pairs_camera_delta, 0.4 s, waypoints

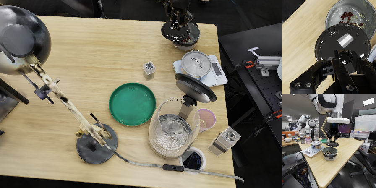R 146 -283 879, 3 47 88, 71 61 -35, 29. Camera 772, 0 -46 -89

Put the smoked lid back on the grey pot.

position x=+45 y=-10 z=+6 rotation rx=+1.5 ry=+2.1 rz=+7.7 grip=-29
